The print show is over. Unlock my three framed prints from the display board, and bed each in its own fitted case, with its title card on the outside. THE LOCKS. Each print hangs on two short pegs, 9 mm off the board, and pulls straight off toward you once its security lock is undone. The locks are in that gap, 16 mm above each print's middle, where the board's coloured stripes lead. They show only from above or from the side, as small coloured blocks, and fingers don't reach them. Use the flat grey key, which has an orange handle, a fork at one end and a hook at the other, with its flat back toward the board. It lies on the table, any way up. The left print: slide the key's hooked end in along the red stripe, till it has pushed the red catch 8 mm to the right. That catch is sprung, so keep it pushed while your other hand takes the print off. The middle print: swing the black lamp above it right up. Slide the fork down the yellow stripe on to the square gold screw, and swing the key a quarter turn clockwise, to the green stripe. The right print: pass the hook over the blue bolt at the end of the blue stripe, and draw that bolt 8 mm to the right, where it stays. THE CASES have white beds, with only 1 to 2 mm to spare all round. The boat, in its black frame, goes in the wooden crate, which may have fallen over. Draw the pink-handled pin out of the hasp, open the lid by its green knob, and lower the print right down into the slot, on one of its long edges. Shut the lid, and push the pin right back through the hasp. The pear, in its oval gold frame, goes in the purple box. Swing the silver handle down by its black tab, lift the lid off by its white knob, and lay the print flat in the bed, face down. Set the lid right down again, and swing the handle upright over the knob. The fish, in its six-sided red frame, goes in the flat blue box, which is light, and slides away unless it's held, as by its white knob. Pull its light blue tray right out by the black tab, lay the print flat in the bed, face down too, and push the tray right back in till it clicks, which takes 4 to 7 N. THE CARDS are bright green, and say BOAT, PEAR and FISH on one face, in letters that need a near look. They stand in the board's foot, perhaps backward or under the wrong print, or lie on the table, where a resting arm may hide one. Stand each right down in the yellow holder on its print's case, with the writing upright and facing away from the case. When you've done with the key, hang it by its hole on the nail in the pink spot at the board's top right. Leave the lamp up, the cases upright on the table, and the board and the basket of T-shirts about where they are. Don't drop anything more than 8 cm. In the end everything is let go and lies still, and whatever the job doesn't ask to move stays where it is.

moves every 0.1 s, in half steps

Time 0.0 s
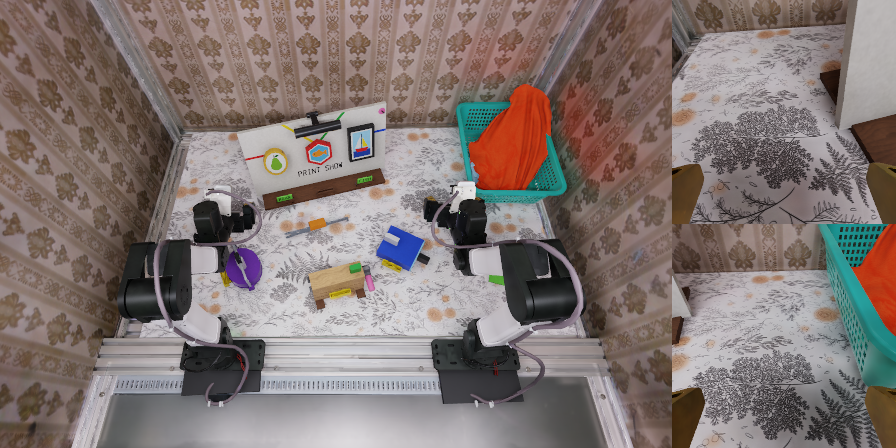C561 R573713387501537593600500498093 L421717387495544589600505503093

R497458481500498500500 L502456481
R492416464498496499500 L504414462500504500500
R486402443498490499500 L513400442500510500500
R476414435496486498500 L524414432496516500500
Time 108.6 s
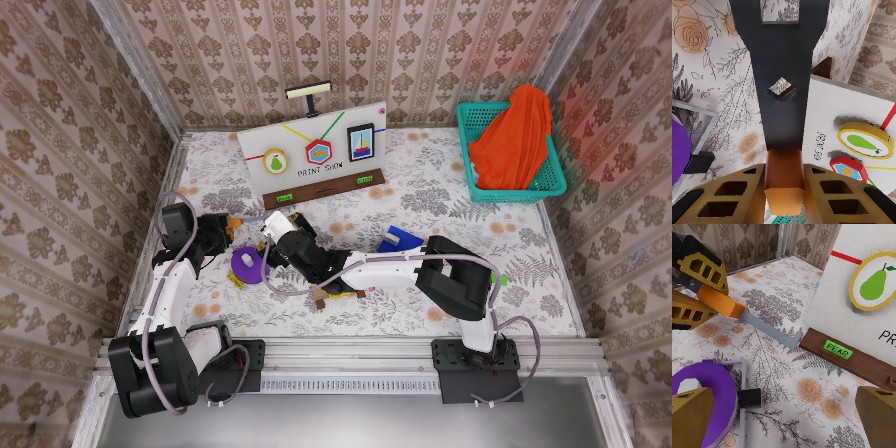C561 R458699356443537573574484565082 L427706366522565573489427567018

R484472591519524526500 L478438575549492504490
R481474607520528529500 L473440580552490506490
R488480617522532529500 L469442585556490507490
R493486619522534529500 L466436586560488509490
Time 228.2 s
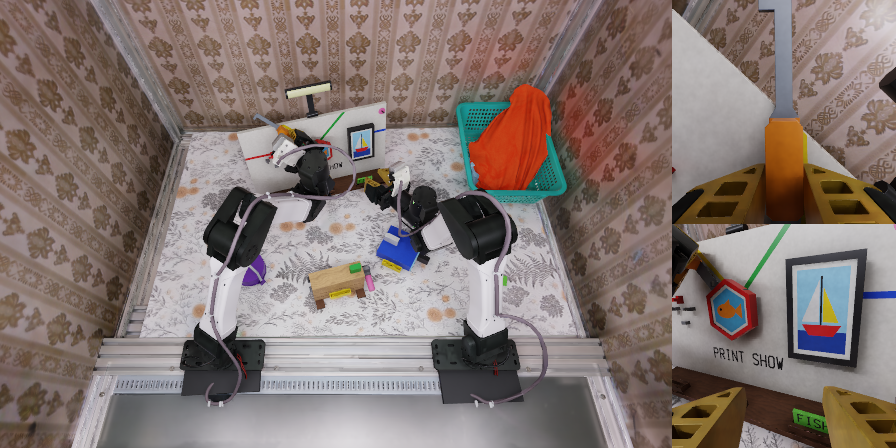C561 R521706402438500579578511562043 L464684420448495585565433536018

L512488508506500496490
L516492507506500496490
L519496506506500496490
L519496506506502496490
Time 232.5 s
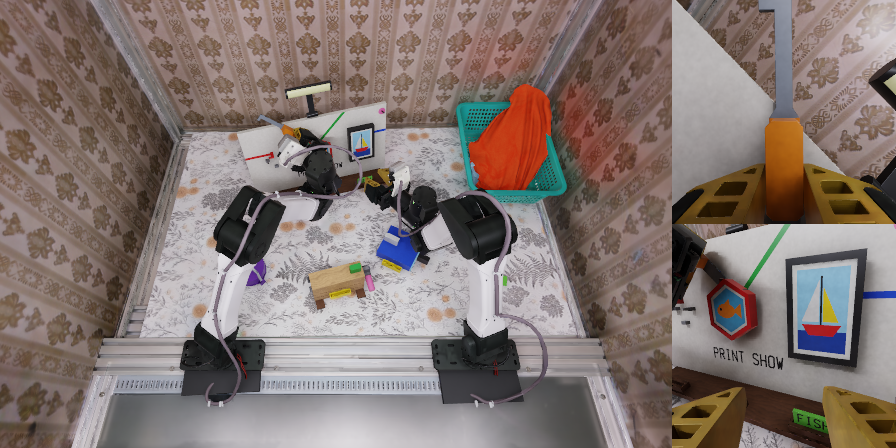C561 R521706402438500579578511562043 L467684421445492583562429534018

L517512501497506503490
L517512501497506503490
L517512501496506505490
L512512503496506505490
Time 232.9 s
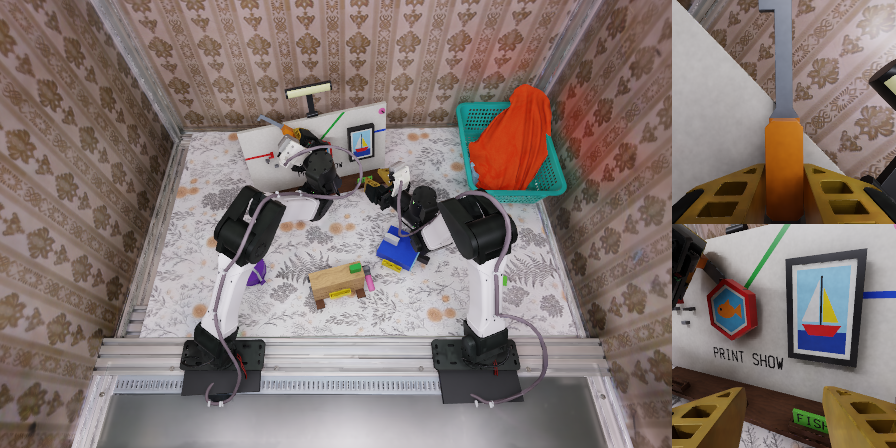C561 R521706402438500579578511562043 L467684421445492583561429534018

L505510504496506505490
L505510504496506505490
L510514502496506505490
L515514500496506505490
L515514500496506505490
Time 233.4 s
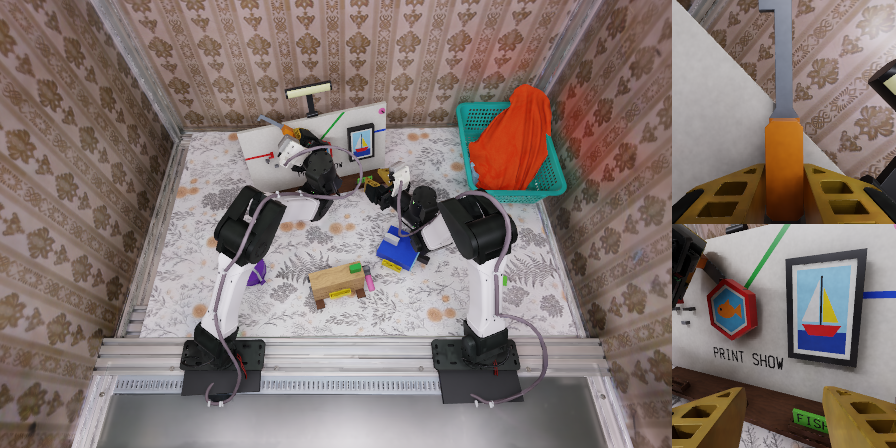C561 R521706402438500579578511562043 L467684421445492583562429534018

L515514500496506505490
L514514502496506505490
L514514502496506505490
L514514502496506505490
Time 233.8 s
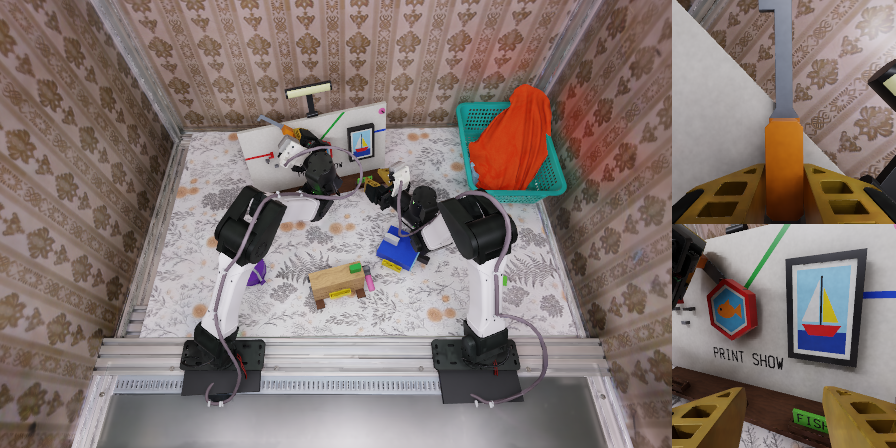C561 R521706402438500579578511562043 L467684421445492583562429534018

L514514502494506504490
L514514502494506504490
L514514502494506504490
L514514502495506502490
L514512502497506503490
L514512502497506503490
L514512502497506503490
L513512501497506503490
L514512502497506503490
L514512502497506503490
L513512501497506503490
L514512502497506503490
L513512501497506503490
L507510503497506503490
L503508503497506503490
L500506504497506503490
L507508503497506503490
L513512501497506503490
L514512502497506503490
L514512502497506503490
L514512502497506503490
L514512502497506503490
L514512502497506503490
L514512502497506503490
L514512502497506503490
L514512502497506503490
L514512502497506503490
L514512502497506503490
L514512502497506503490
L514512502497506503490
L514512502497506503490
L514512502497506503490
L507512503497506503490
L503512503497506503490
L507512503497508503490
L513514501497508503490
L513514501496508505490
L512514503496508505490
L512514503497508503490
L513514501497508503490
L513514501497508503490
L513514501496508505490
L512514503497508503490
L512514503497508503490
L513514501497508503490
L512514503496508505490
L513514501496508505490
L513514501497508503490
L513514501497508503490
L507512503497508503490
L501510503497506503490
L500510504497506503490
L505512502497508503490
L513514501496508505490
L514514502496508505490
L514514502496508505490
L514514502496508505490
L514514502497508503490
L514514502496508505490
L514514502496508505490
L514514502497508503490
L514514502496508505490
L514514502496508505490
L514514502496508505490
L514514502497508503490
L514514502497508503490
L514514502496508505490
L514514502496508505490
L507512503497508503490
L503510503497506503490
L500508504497506503490
L505510502497508503490
L512512503496508505490
L514514502496508505490
L514514502496508505490
L514514502496508505490
L514514502496508505490
L514514502496508505490
L514514502496508505490
L514514502496508505490
L514514502496508505490
L514514502496508505490
L514514502496508505490
L514514502496508505490
L514512502496508505490
L514514502496508505490
L514512502497508503490
L509512504497508503490
L503510503497506503490
L500508504497506503490
L507510503497508503490
L512512503496508505490
L516514503496508505490
L514514502496508505490
L514512502496508505490
L514512502496508505490
L514514502496508505490
L514512502496508505490
L514512502496508505490
L514512502496508505490
L514512502496508505490
L514514502496508505490
L514512502496508505490
L514512502496508505490
L514512502496508505490
L514512502496508505490
L509510504497508503490
L503510503497506503490
L500508504497506503490
L507510503497508503490
L512512503496508505490
L516514503496508505490
L514512502496508505490
L514512502496508505490
L514512502496508505490
L514512502496508505490
L514512502496508505490
L514512502496508505490
L514512502496508505490
L514512502496508505490
L514512502496508505490
L514512502496508505490
L514512502496508505490
L514512502496508505490
L514512502496508505490
L509510504496508505490
L503510503497506503490
L500508504497506503490
L507510503496508505490
L512512503496508505490
L516514503496508505490
L514512502496508505490
L514512502496508505490
L514512502496508505490
L514512502496508505490
L514512502496508505490
L514512502496508505490
L514512502496508505490
L514512502496508505490
L514512502496508505490
L514512502496508505490
L514512502496508505490
L514512502496508505490
L514512502496508505490
L507506503496508505490
L498500504495508507490
L494494504495508507490
L489490504494508508490
L491488505493510510490
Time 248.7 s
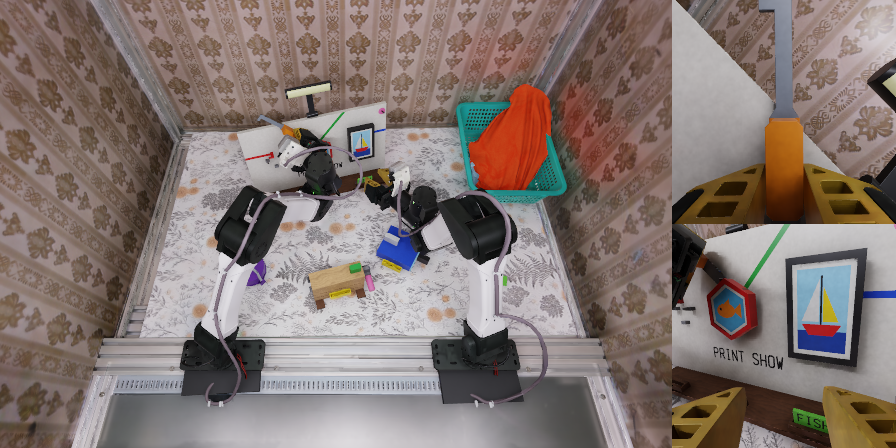C561 R521706402438500578578511562044 L467684421445491583562429533018

L493488506493510510490
L493488506492508512490
L494486504492508514490
L501488503492510514490
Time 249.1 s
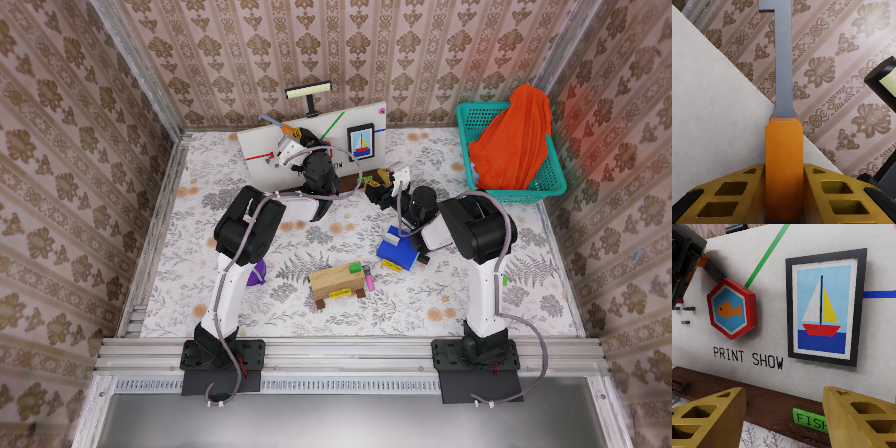C561 R521706402438500578578511562044 L467684421447491584564430533018

L507492503492510514490
L505492502492510512490
L510496502492508514490
L514500502492510514490
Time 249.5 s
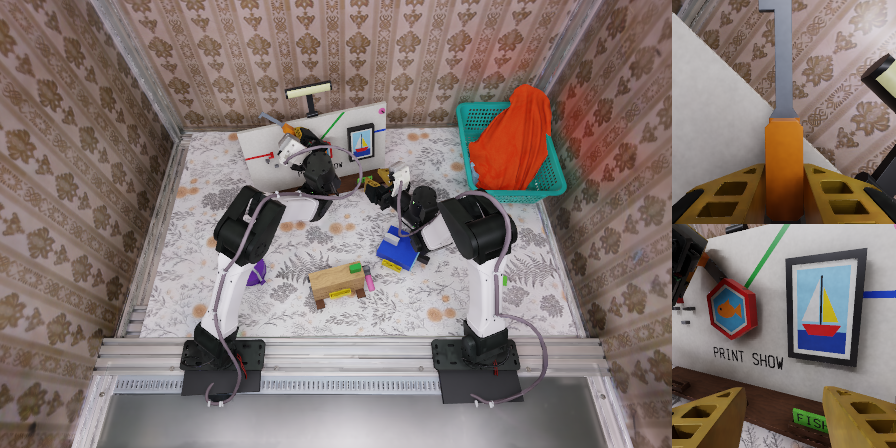C561 R521706402438500578578511562044 L468683422447491585565431533018

L519504502491510516490
L523508503491510516490
L523508503491508516490
L522508501492508514490
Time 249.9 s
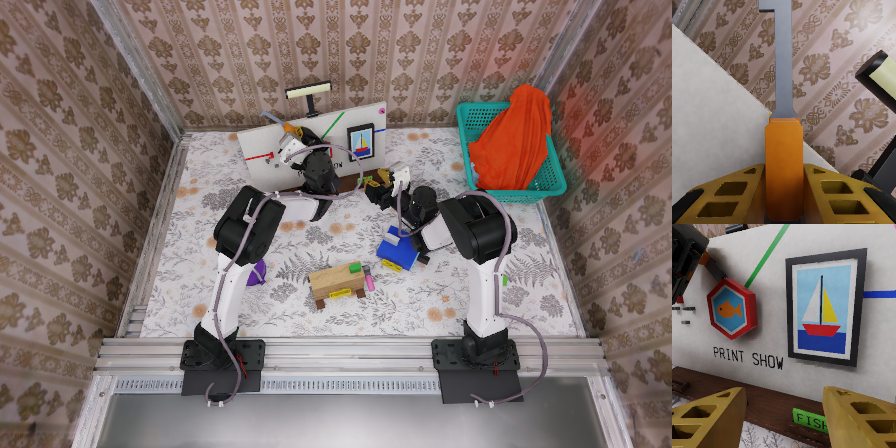C561 R521706402438500578578511562044 L468683422448490585567434533018

L520510500493508510490
L520510500494508508490
L517512501494508508490
L517512501494508508490
L518512499494508508490
L518512499494508508490
L517512501494508508490
L517512501494508508490
L518512499494508508490
L518512499494508508490
L518512499494508508490
L518512499494508508490
L508502501493506510490
L498492504494506513490
L510484507490510528490
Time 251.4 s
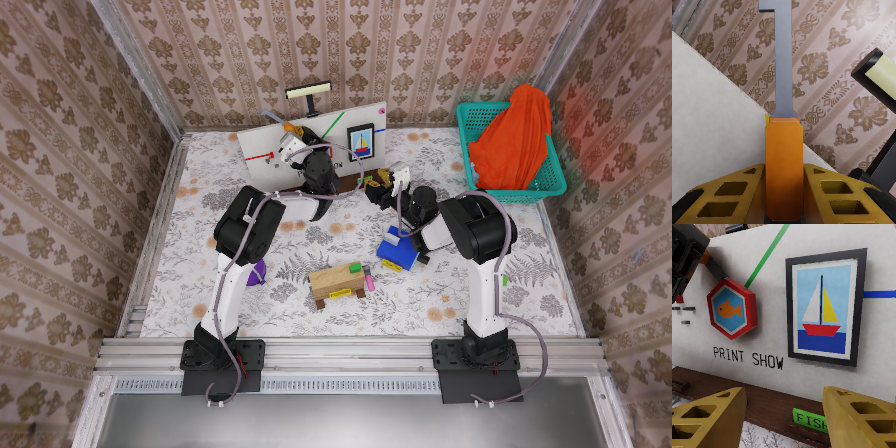C561 R521706402438500578578511562044 L468682422449490586569436533018

L519478511486512542490
L530476511484514552490
L536474512484514556490
L539478511485514559490
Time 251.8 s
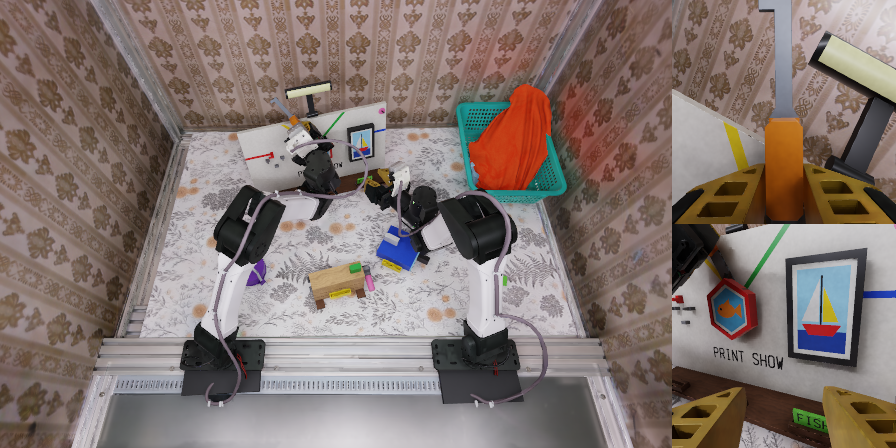C561 R521706402438500578578511562044 L472680424458486590583455532018

L540482509485512559490
L539488506486510555490
L537494505489510550490
L528498501490506537490
